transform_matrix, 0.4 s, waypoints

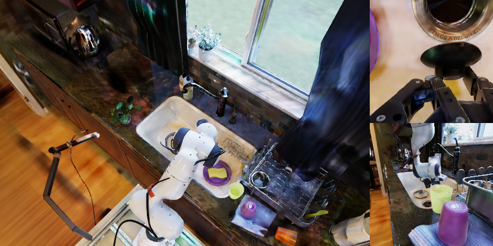R 593 189 -177, 13 -3 -99, 18 98 0, 34. Camera -128 -277 1429, 40 36 -84, 67 -74 0
matrix: -0.974 0.182 0.132 0.593 0.180 0.983 -0.025 0.189 -0.134 -0.001 -0.991 -0.177; gripper: 0.034

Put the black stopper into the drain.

matrix: -0.978 0.184 0.101 0.572 0.183 0.983 -0.017 0.197 -0.103 0.002 -0.995 -0.206; gripper: 0.000
